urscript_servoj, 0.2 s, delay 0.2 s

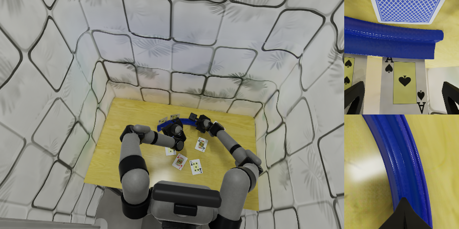R joints -30 28 -48 -79 0 25 -32, 539 -78 24, 36 42 -83, 92 -33 23, 0. L joints -59 13 -105 -81 -63 52 -79, 481 107 83, 54 55 -64, -72 69 -1, 82. Camera -83 43 1210, 49 3 -87, 11 -99 3
servoj([-0.5314, 0.4922, -0.8393, -1.3707, -0.0050, 0.4323, -0.5605]) # right
rq_move(255) # right
servoj([-1.0332, 0.2254, -1.8296, -1.4108, -1.0970, 0.9117, -1.3758]) # left
rq_move(23) # left

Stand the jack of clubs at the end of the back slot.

servoj([-0.6057, 0.6080, -0.8841, -1.5269, 0.0450, 0.4743, -0.6047]) # right
rq_move(142) # right
servoj([-1.0629, 0.3933, -1.7031, -1.6291, -0.9442, 0.7734, -1.2623]) # left
rq_move(34) # left
